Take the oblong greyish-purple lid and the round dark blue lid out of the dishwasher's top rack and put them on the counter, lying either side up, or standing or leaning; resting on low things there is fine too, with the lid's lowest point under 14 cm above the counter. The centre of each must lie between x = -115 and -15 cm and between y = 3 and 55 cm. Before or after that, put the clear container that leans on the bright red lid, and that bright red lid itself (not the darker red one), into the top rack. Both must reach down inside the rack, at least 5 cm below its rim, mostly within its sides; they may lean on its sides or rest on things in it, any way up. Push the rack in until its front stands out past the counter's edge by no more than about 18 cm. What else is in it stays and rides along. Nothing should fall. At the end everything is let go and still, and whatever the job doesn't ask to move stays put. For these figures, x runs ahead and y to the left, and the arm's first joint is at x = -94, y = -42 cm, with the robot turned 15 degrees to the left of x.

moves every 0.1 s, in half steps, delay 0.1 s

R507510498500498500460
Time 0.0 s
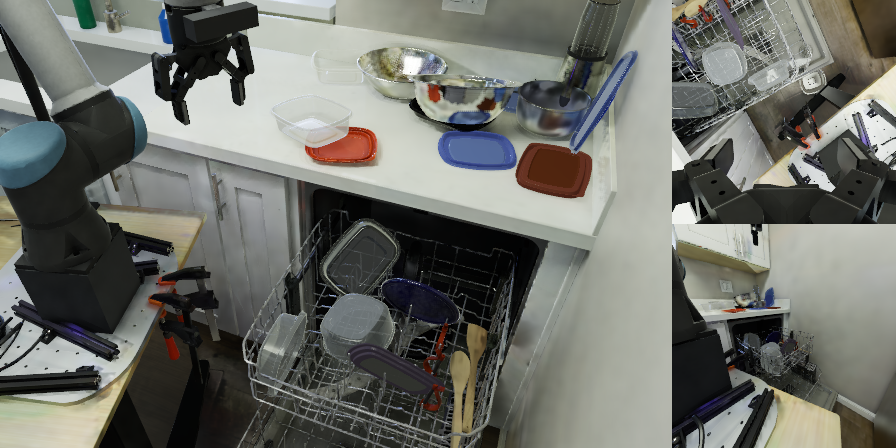C540 R455590421500600500426500433085

R514520497501498498460
R532550493503494499460
R545572488505492498475
R564602483507488498490
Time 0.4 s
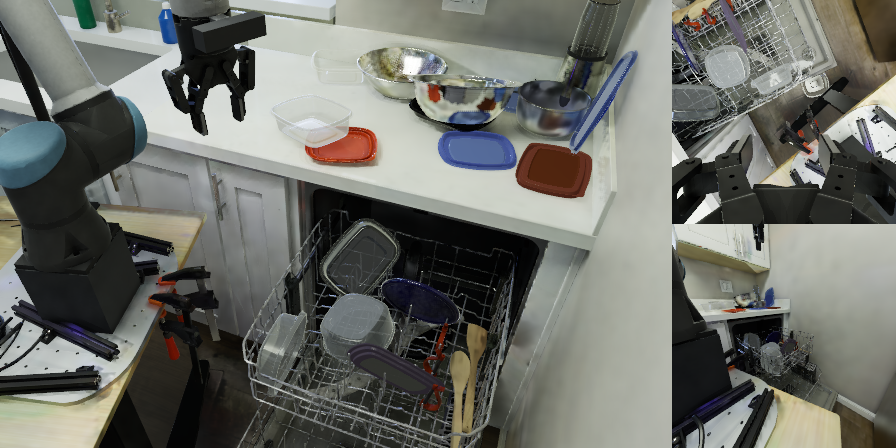C540 R460597419502600501428502431045

R573616481508488496500
R580626480508486496500
R577626481508486496500
R578628479508484496500
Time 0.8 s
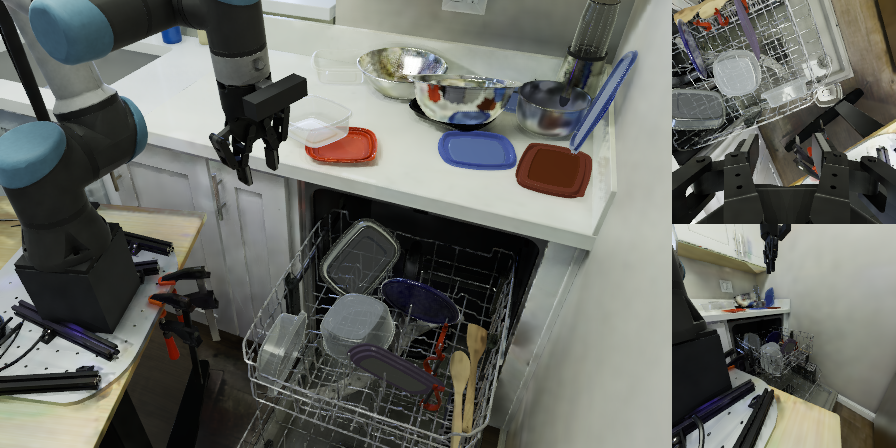C540 R476621415505600506435508424045

R577628481508484496500
R579628482508484496500
R576626483510486497500
R577626481510486497500
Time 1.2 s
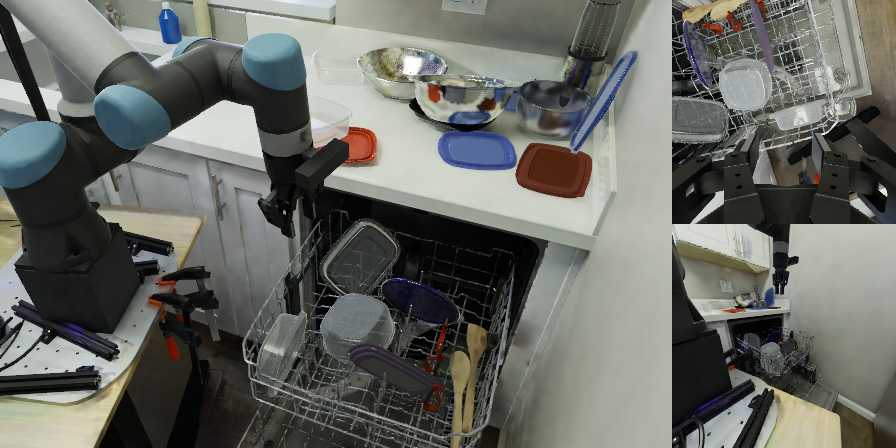C540 R490641411507599510442512420045

R577624481508486496500
R580624480508486496500
R580624480508486496500
R580624480508484496500
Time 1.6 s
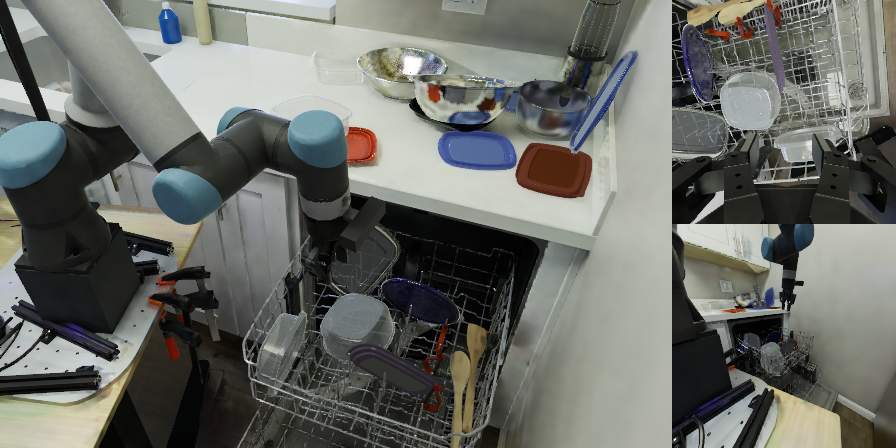C540 R505663407508598516449518416045

R580626480508484496500
R580626480508486496500
R580624480508486496500
R567608484506488496500
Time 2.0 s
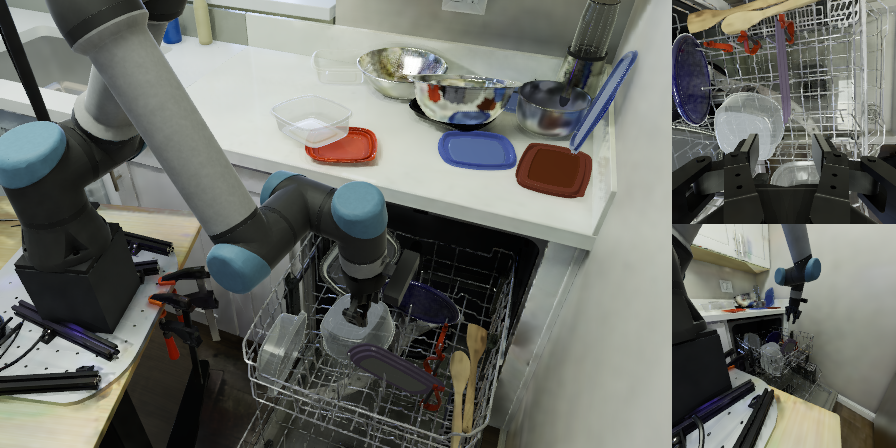C540 R520686403510597521458523412045

R560596488506488496500
R539566493505492498500
R525546496504494499500
R508520501
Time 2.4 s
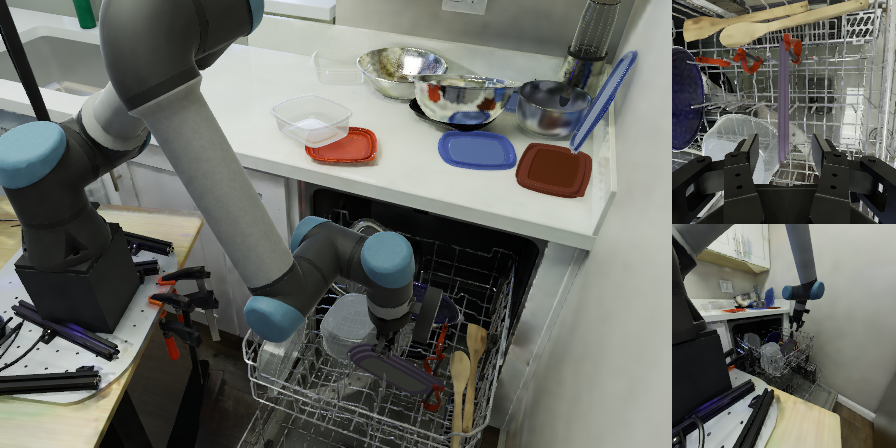C540 R529699401510596525464527411045

R502512501
R497504501
R497504503
R497504503
R497504501
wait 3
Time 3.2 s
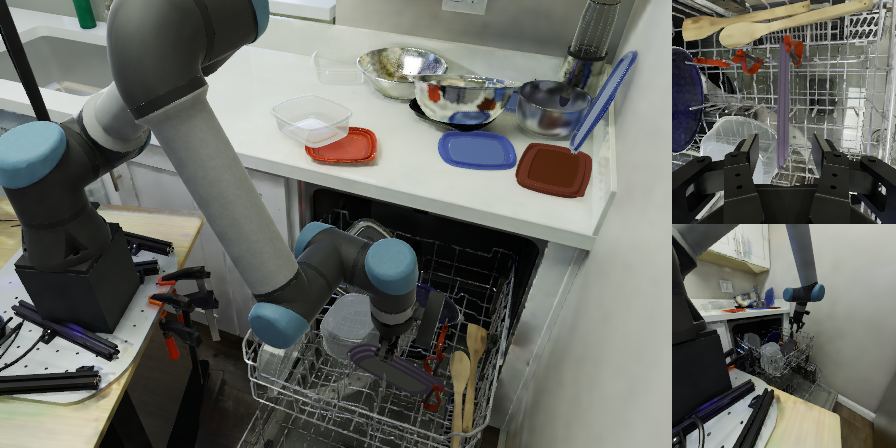C540 R529700401510596525464527411045

hold
R501510504
R501520509497500501500
R507550517
R509570522495500502500
R512588526
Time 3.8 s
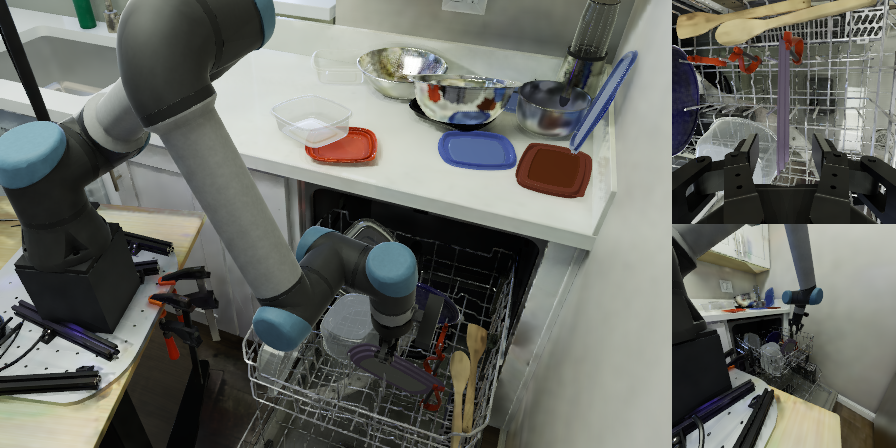C540 R530708403509597524464526410045

R510590525
R510580520
R509566516
R507540509
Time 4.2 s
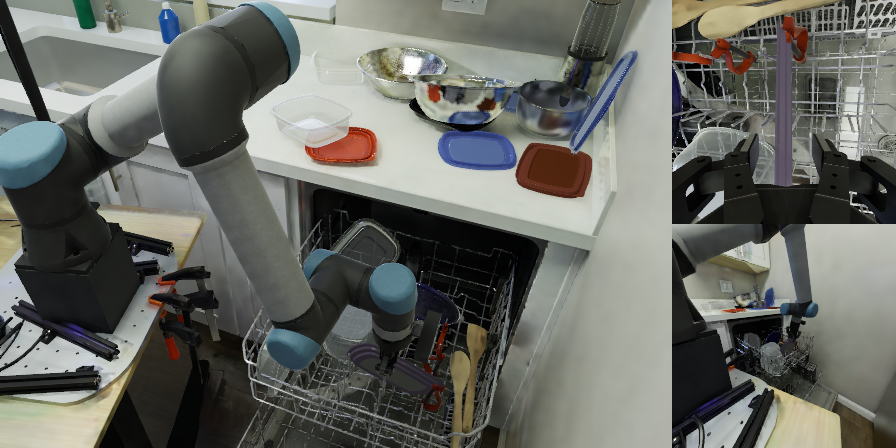C540 R531723407509597523464524410045

R504524506
R503508503498500499460
R504504501498500499460
R504500501498500499460
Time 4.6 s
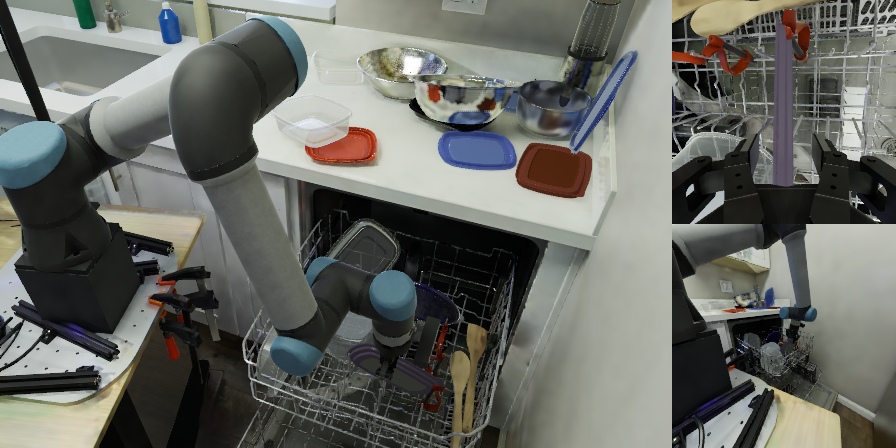C540 R531726408509597522464524410030

R502500501500500500470
R502500501500500500485
R500500500500500500485
R500500500500500500485
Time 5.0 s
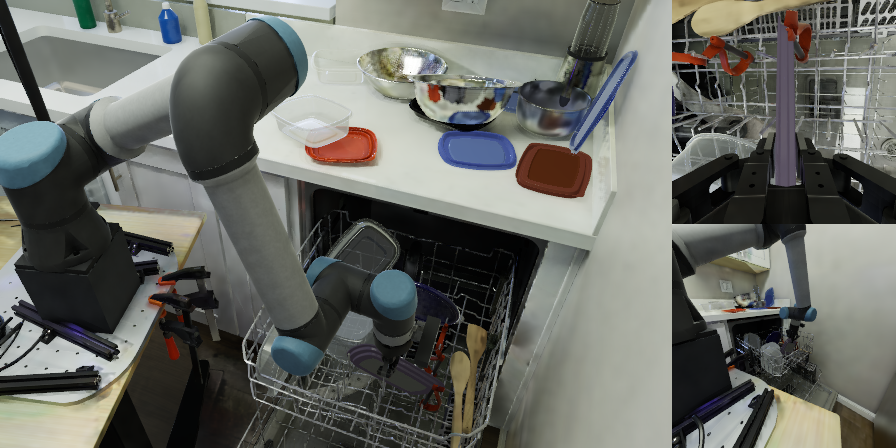C540 R532726408509597522464524410015

hold
R499486496
R498472493
R495440485
R494418481
R491380471
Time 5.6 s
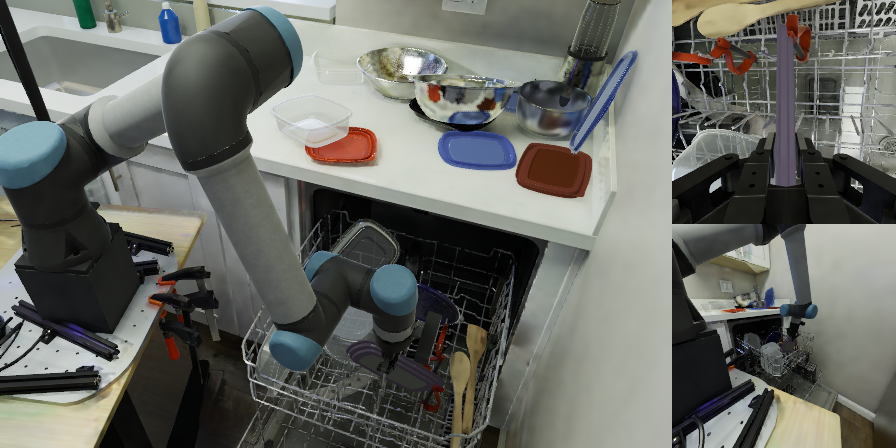C540 R531718406508597523464524410015

R489360466
R485342471503500497490
R484340479506500496490
R479342512518500492490
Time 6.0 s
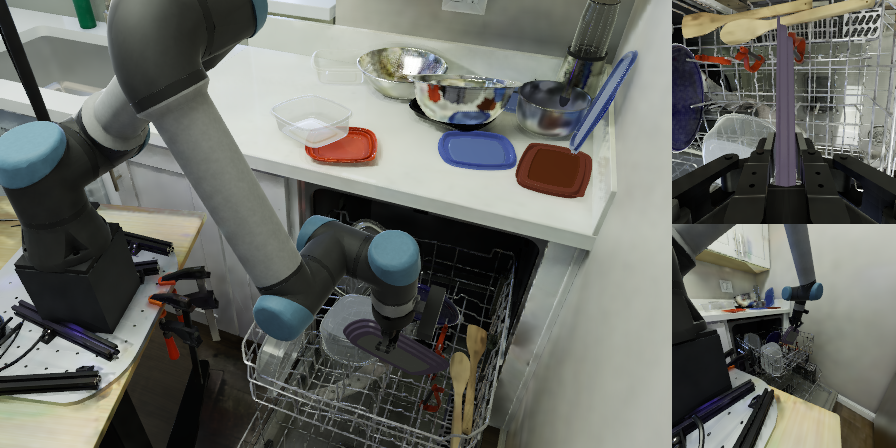C540 R528692402509596525464526411015

R476344536526498488490
R473352565537498486490
R474356573540496484490
R471362581542496483490
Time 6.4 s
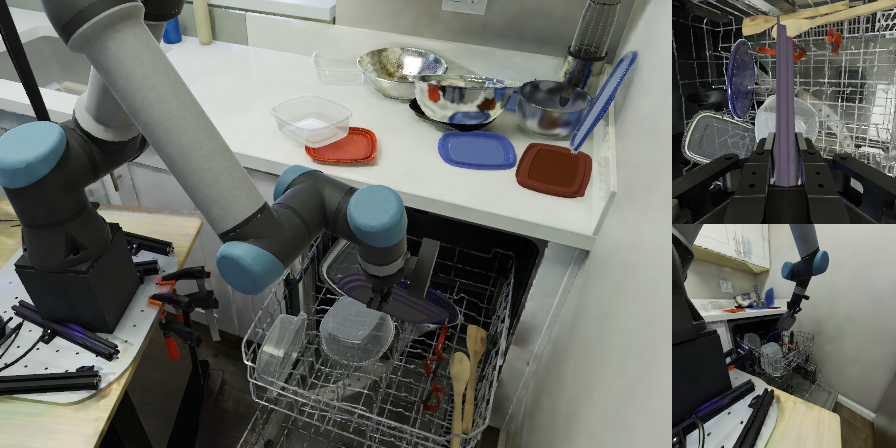C540 R524665411516588544468547418015

R471362581543496481490
R470362583543498481490
R473360582542498483490
R474374573537498486490
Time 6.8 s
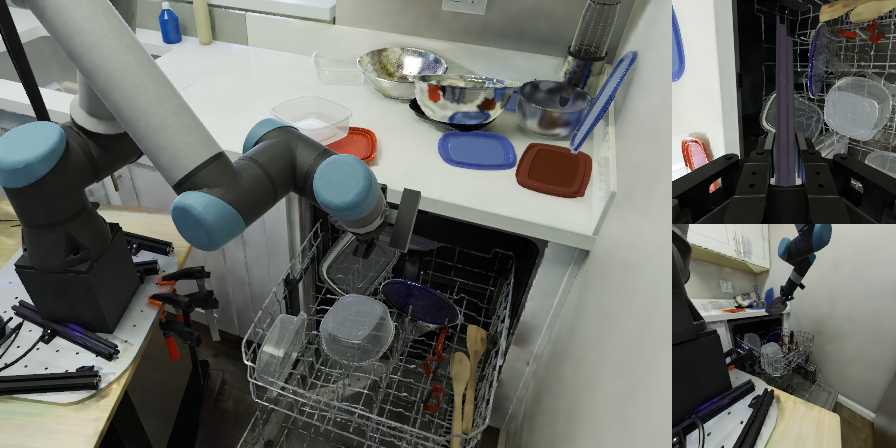C540 R518641427523571567475571433015

R476388566534498487490
R482422544523498489490
R487446529515498493490
R494476511506500496490
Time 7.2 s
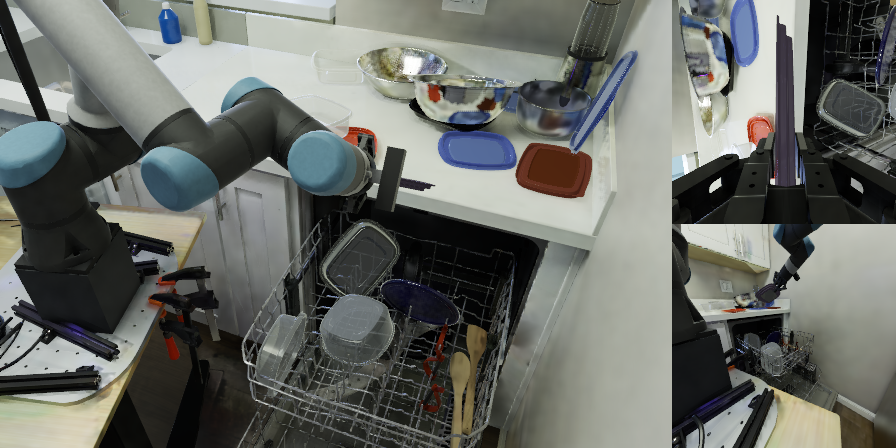C540 R515625436526557578481582446015

R496488505
R500496500
R500496500
R501496498
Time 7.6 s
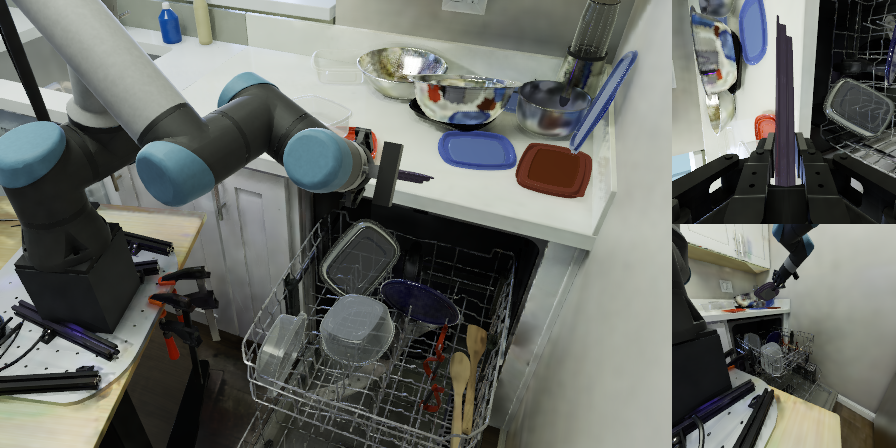C540 R515624437527556578482583447015

R501496498
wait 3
R509500510
R518502521503500499490
R542506549507500498490
R560508569510500497490
R582514596511500498490
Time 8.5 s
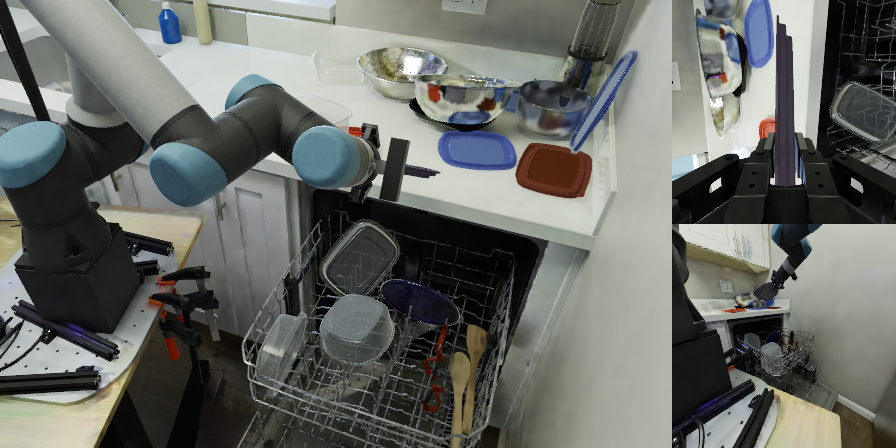C540 R521624444528553580483585450015

R592516610514500497490
R600518619516498497490
R602518619517498495490
R589532607512500496490
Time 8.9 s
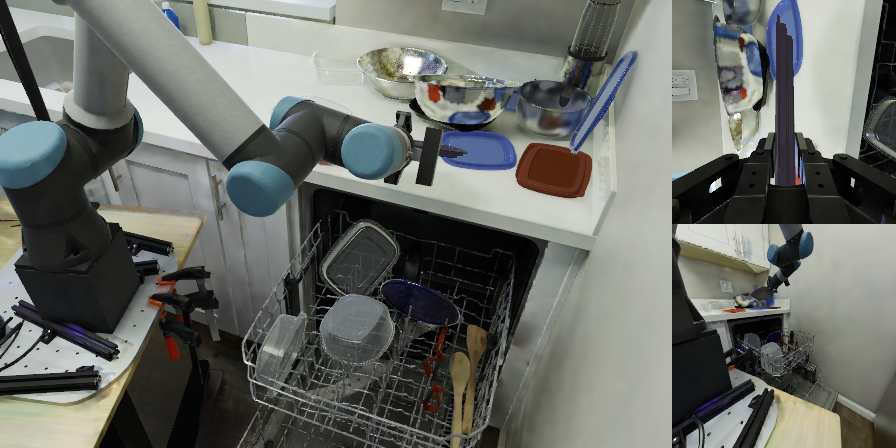C540 R539626464529545585486590458015

R576546595511500498490
R551560571506500500490
R537568556
R519570537
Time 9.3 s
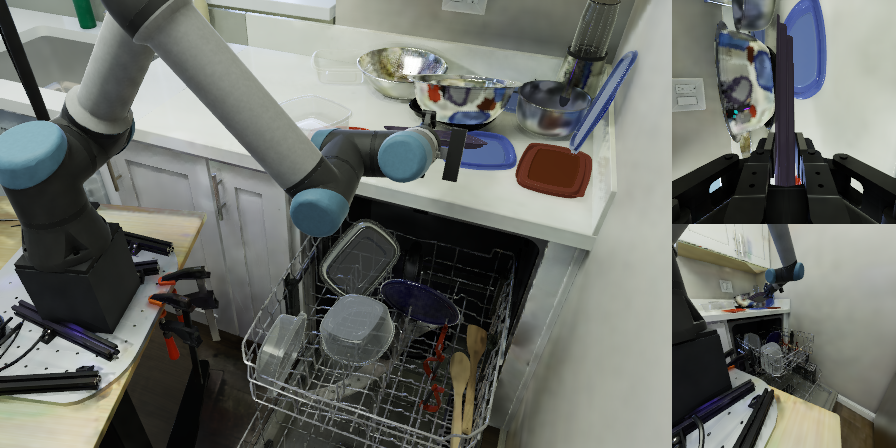C540 R550635479530540587487592462015

R513566528502500501490
R507552517495500502540
R504540512490500505540
R502536507478500507540
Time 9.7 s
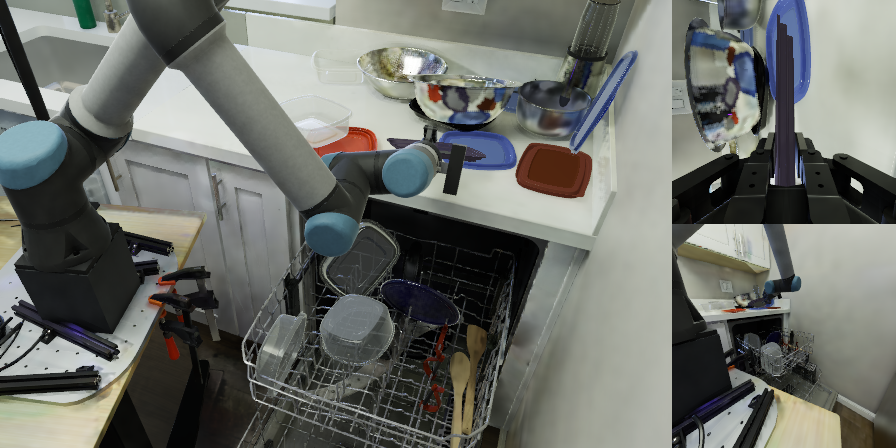C540 R552645482529543586486590460025

R501538509473500509540
R502542511461500514533
R503540514454500515522
R505532515447500517509
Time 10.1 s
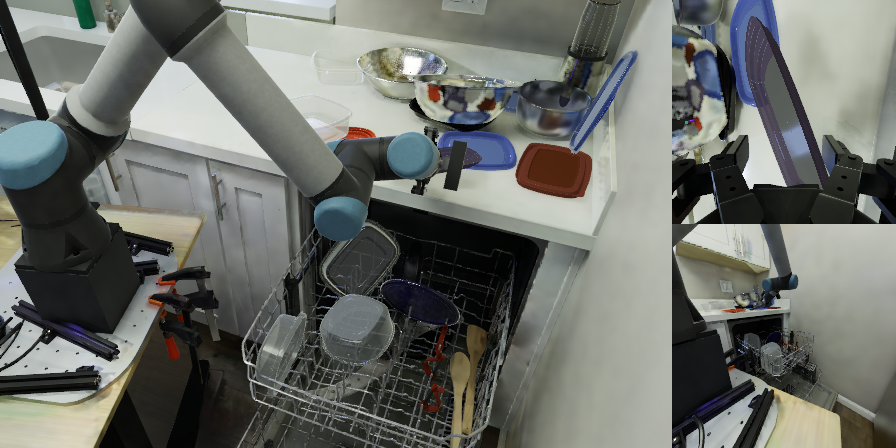C540 R552652484525563574480578441069

R506524513446500519500
R505514510453500517500
R503510510463500514500
R502502507481500506500
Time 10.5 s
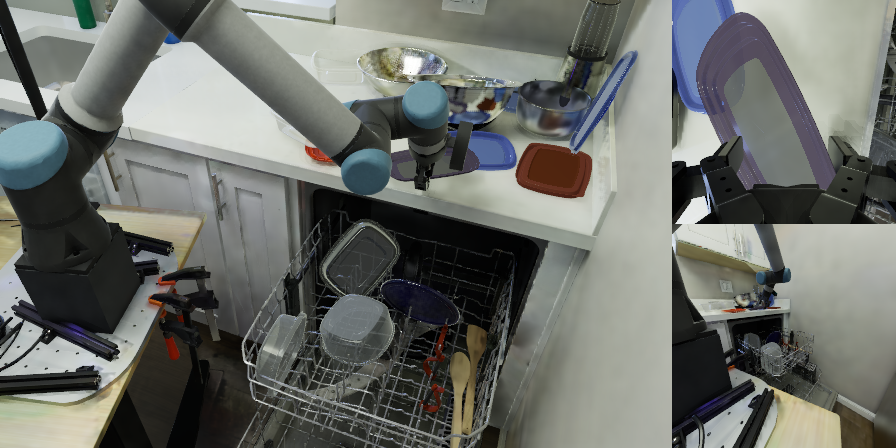C540 R553656486517584552472554421070

R501500504493500502500
hold
hold
hold
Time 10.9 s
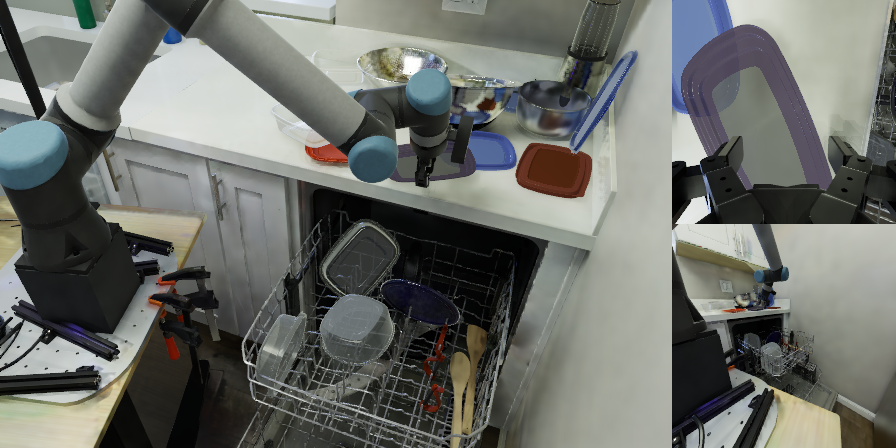C540 R553656486517586549472552419070

R499488496
R496478492
R491446484498498499500
R487424478
R465408490492486497500
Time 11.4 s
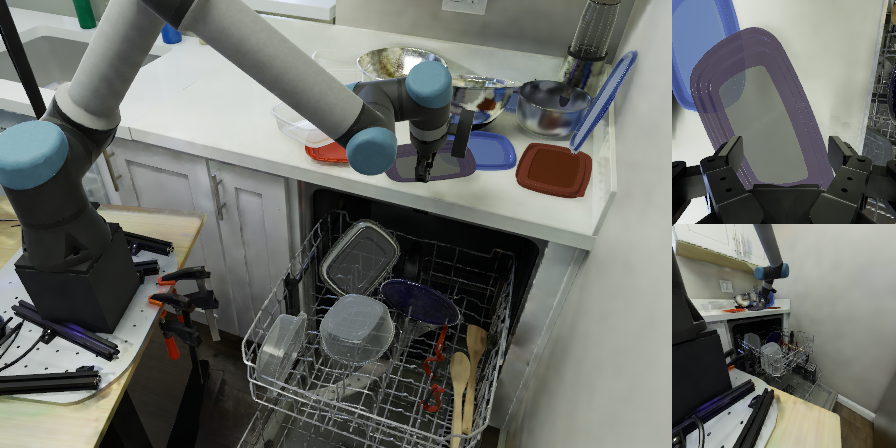C540 R551648484517586548473551419070

R445410506487476495500
R418428539477460492475
R405446557472454488475
R398460572471448487476
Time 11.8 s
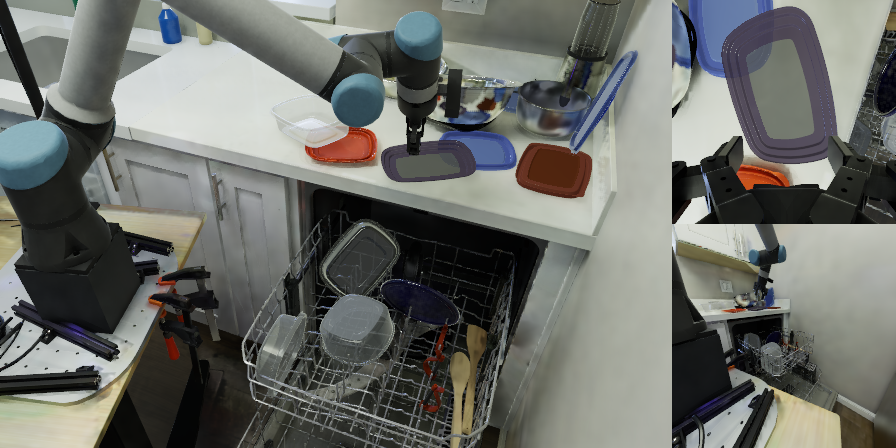C540 R539634489511591541493542409055

R398462570471448487490
R398464570470448489500
R398464570468446488500
R400464570470448489500
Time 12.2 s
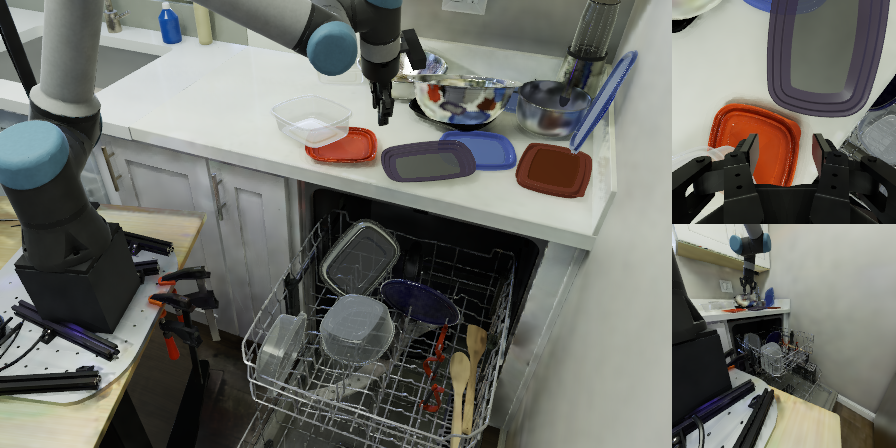C540 R521627502508596526527523406045

R400464570471448487500
R410468561474454489500
R422472553477460492500
R447482536485474495500
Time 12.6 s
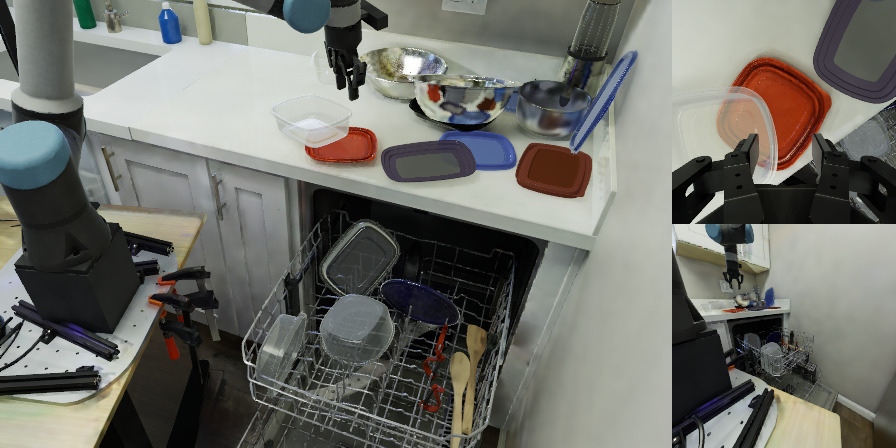C540 R504621513509599511555505416045

R463490525491484497500
R483496511496492499500
R492500504
hold
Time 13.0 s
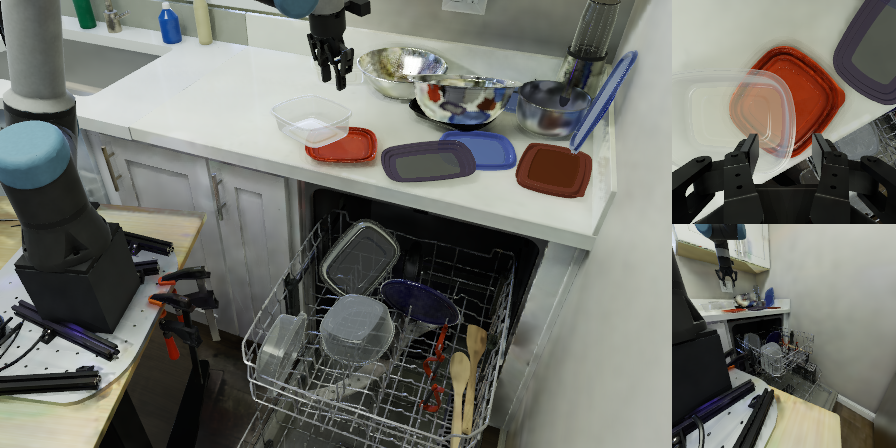C540 R500619516510599508561501421045

hold
hold
R499514497
R498526495
R497560490498498499500
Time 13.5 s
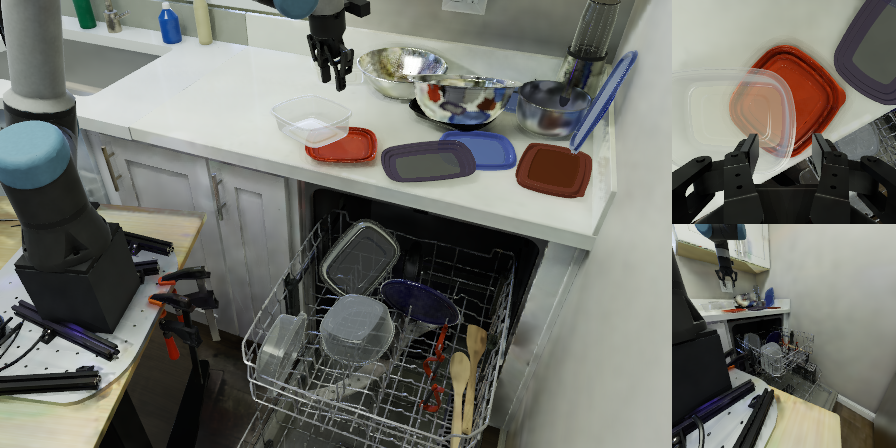C540 R500621516510599508561501421045

R495588485498496499500
R498608489
R502610494
R506598502
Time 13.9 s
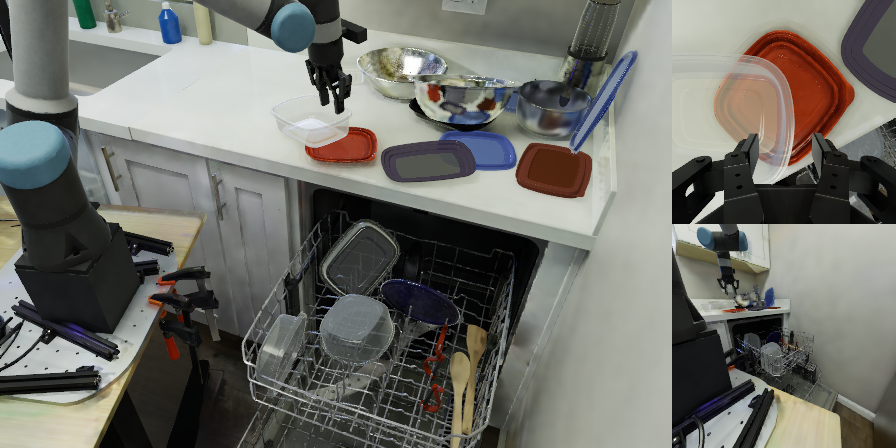C540 R499637514511599508562500422045

R507586505
R505556504
R501536503
R498518499499498502460
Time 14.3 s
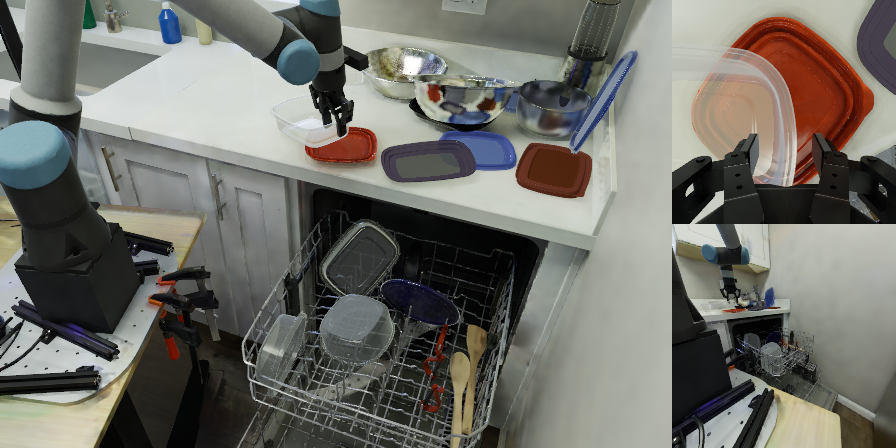C540 R501648515511599508562500422045

R498514499499498502460
R498510499499500502460
R499506502500500500471
R500506500500500500485
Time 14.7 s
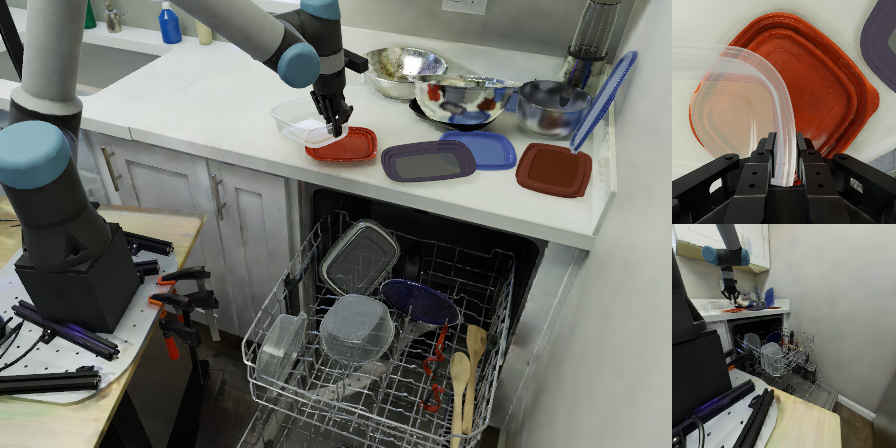C540 R500649515510599508563500422012

R498506499500500500488
R498506499499500502493
R498504499499500502493
R500502500500500500493
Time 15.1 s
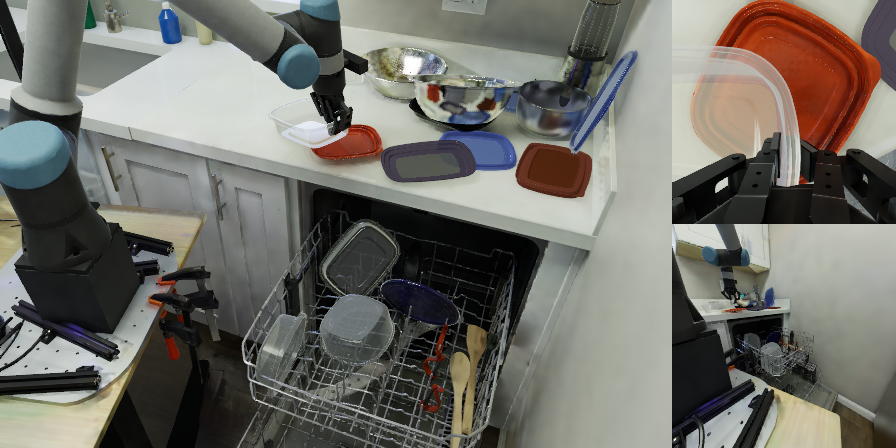C540 R500650515510599508563500422008

hold
hold
hold
hold
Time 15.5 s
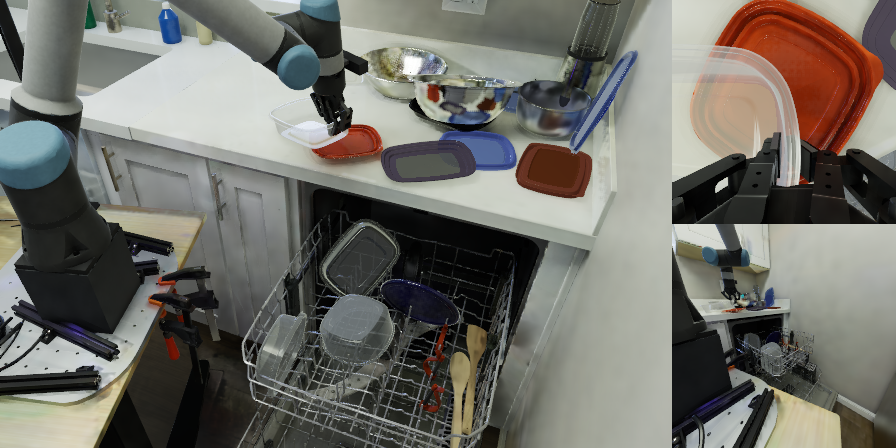C540 R500650515510599508563500422008

R501486498
R503474497
R507438488
R509412480
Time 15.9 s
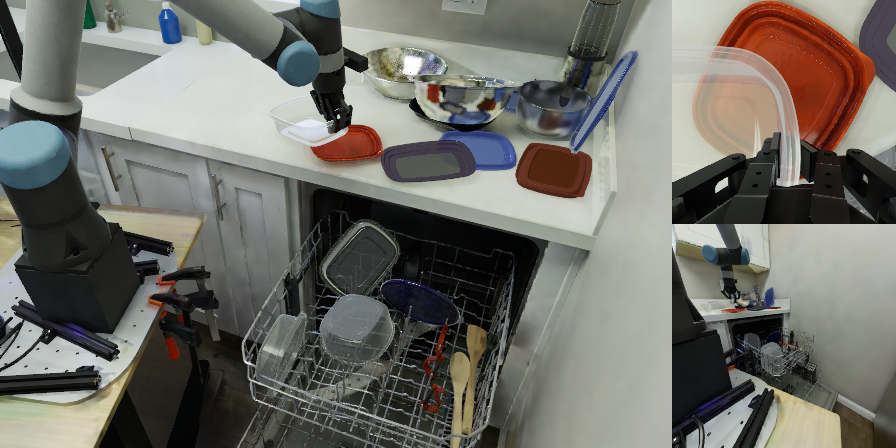C540 R500646514510599508563500422008

R518402451503496503493
R524414428505492504493
R533450391506486506493
R536480371506484506493
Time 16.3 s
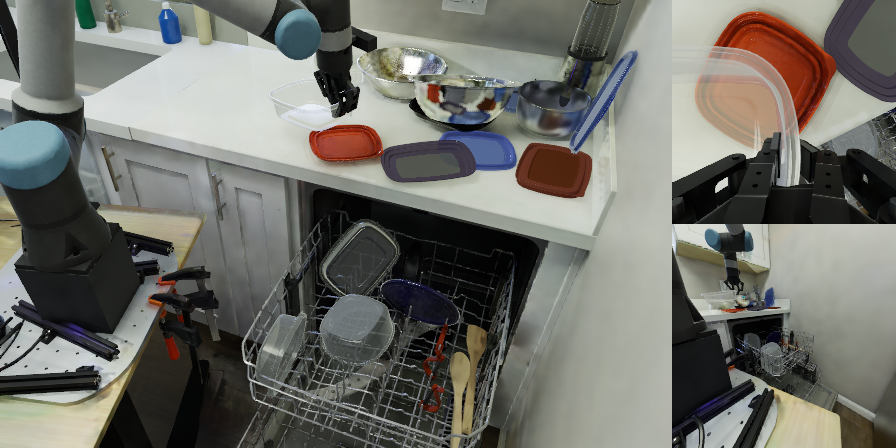C540 R505631499505599511567504426008

R537506356507482511493
R536510353507482511493
R536514353507482511493
R538516354507482509493
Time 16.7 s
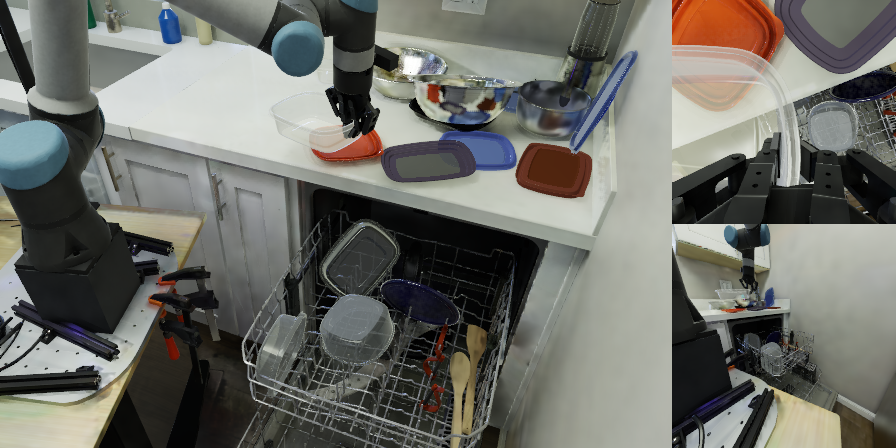C540 R510633475498599514574511433008

R537518356507482511493
R537518356507482511493
R539530357507482511493
R540540359507482509493
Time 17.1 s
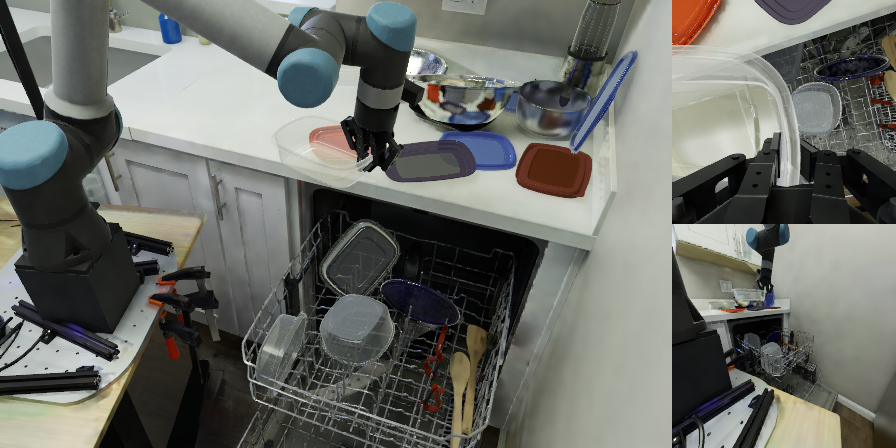C540 R517637449489598518580519443008

R540558366507482509493
R540570372507484511493
R539590385505484510493
R539602393505486508493
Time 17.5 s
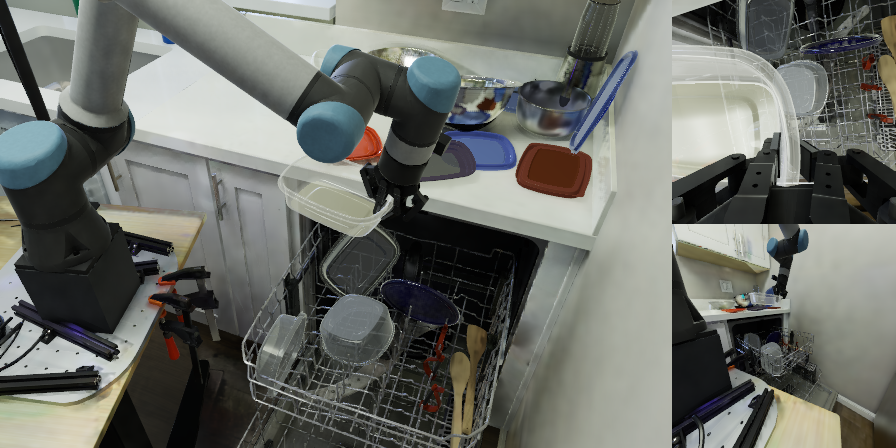C540 R524649426481596520584527452008

R534616410504486506493
R535624419504488506493
R533632433504490508493
R533636438504490508493
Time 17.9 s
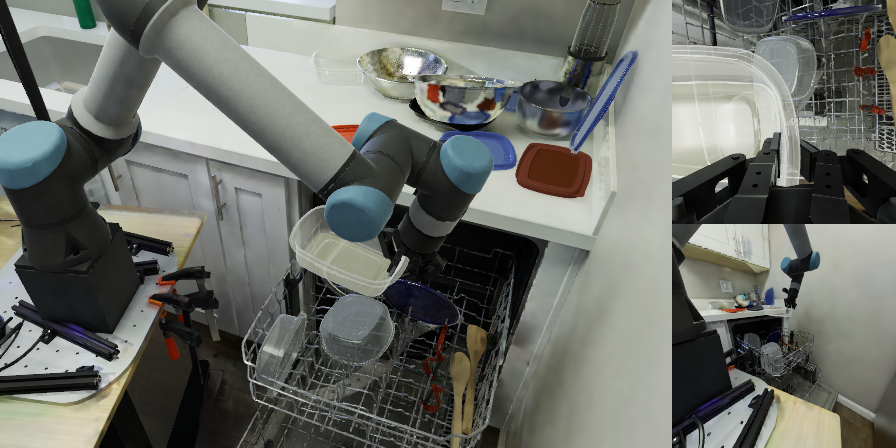C540 R531671411475594521586532460008

R531638443504490506493
R532638441502490505493
R528622446502492505493
R523608453502492505493
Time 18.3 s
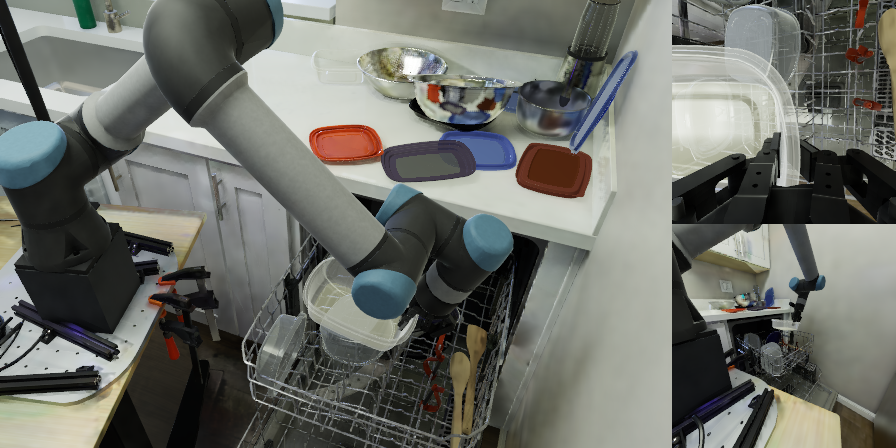C540 R536696401470593521587536466008

R515574469503494503493
R510550478
R505522491
R502510494
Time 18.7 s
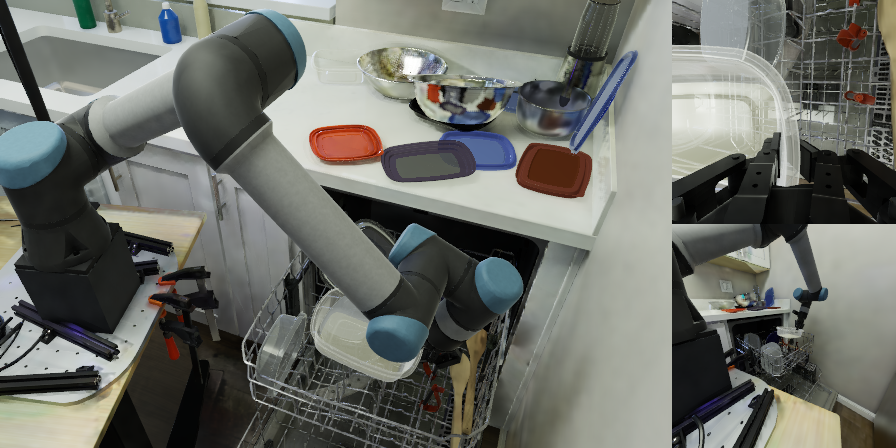C540 R538706396468592522587538469008

hold
hold
R501512498
R501524498
R501556498
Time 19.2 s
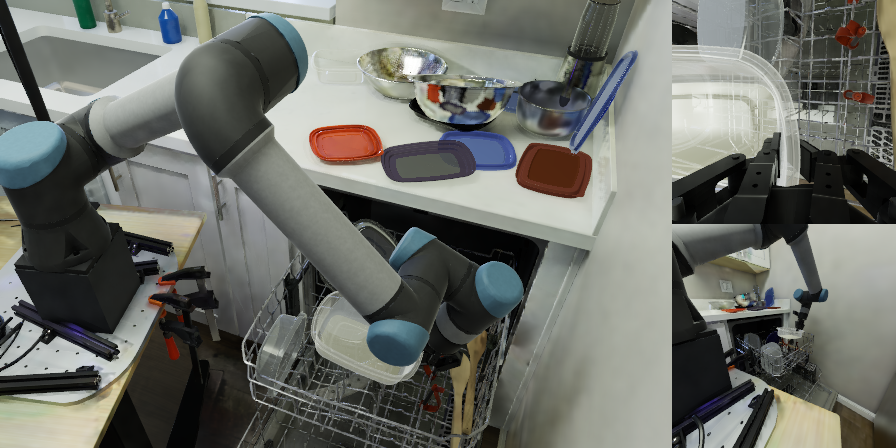C540 R538708396468592522587538469008

R501580498
R501600498
R501604498
R501592498
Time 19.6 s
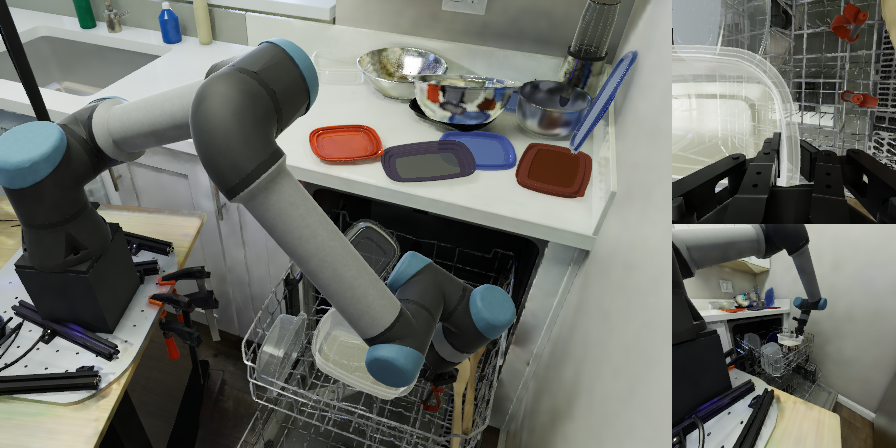C540 R538724396468592522587538469008

R501576498
R501552498
R501540498
R501522498501500498531
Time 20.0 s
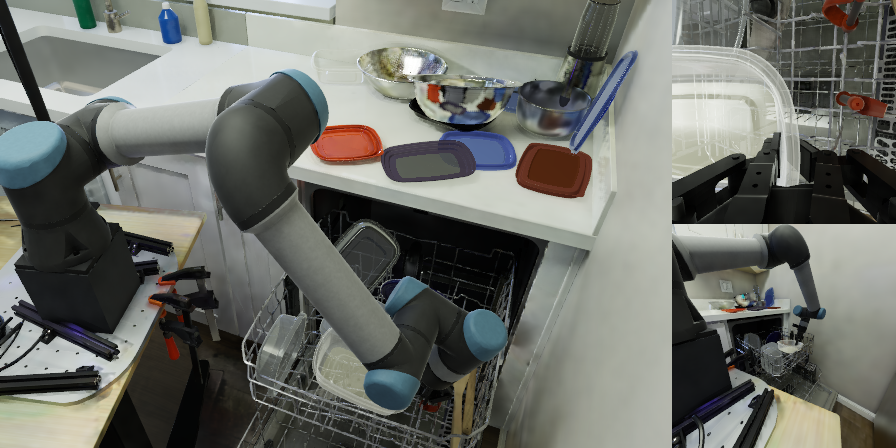C540 R538735396468592522587538469008

R501512498501500498531
R499504497500500500531
R498502499500500500520
R498502499500500500508
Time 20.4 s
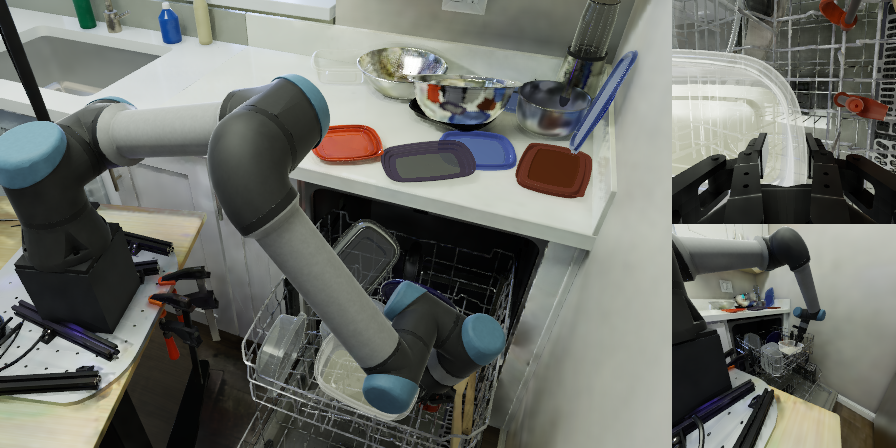C540 R538736396468592522587537469038

hold
hold
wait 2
R505488498
R508476495
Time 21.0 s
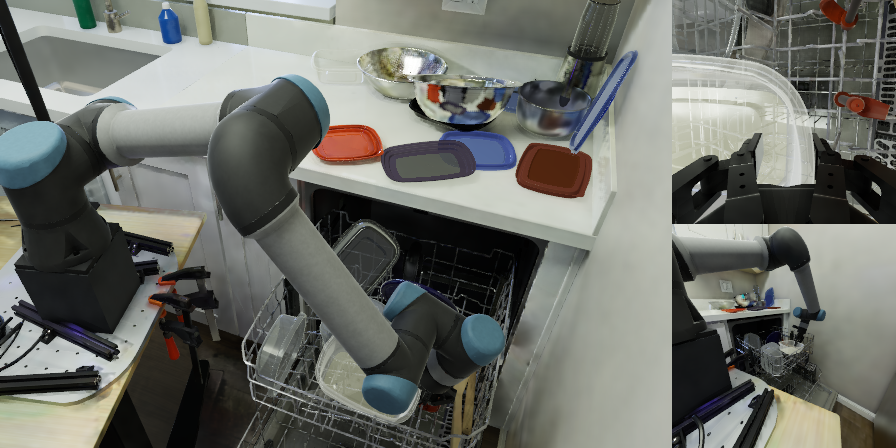C540 R538736396468592522587537469038

R520442486
R531416479
R539390486498508499500
R539384497498518499500
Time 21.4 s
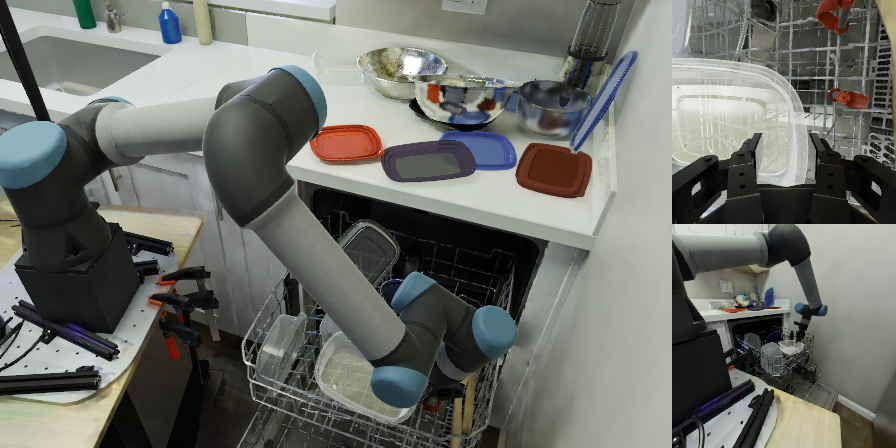C540 R542725394468592523587538468038

R528404529497538501507
R518428551497550501507
R508450573495564502507
R506452579495568502500
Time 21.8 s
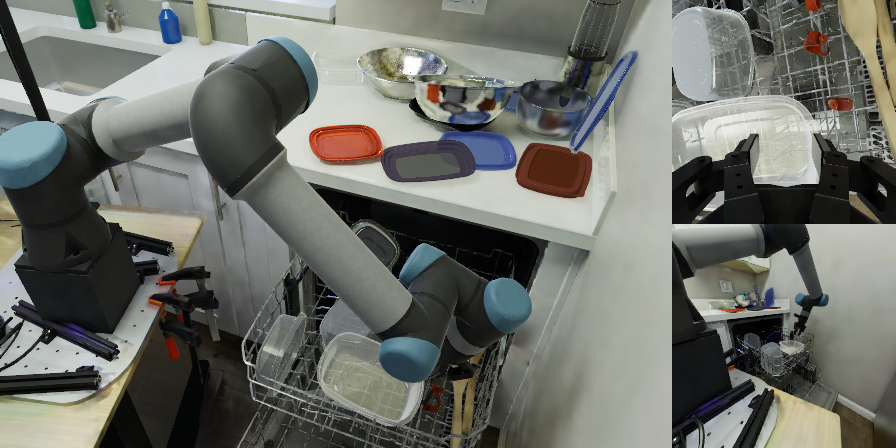C540 R545711401474592529573539444045

R502456582495572502500
R503456580497572501500
R504456578496572501500
R504456578495572502500
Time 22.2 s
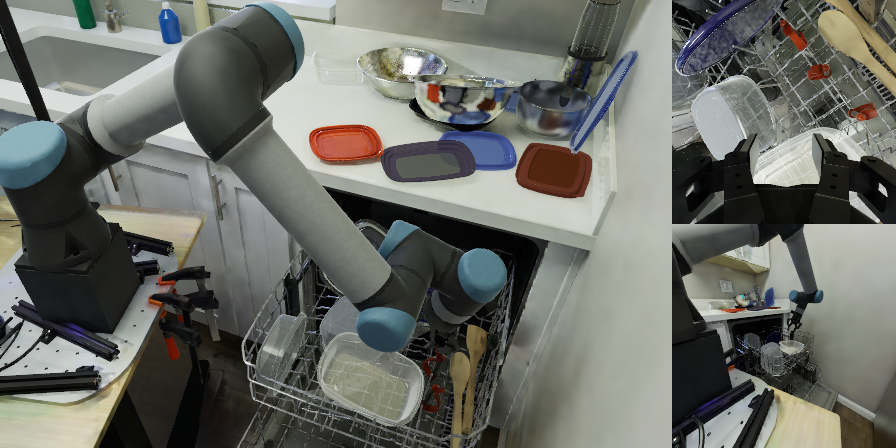C540 R545704415488592536539538416045

R503456580495570502500
R503458580497570503500
R502456582497570503500
R502456582497572503500
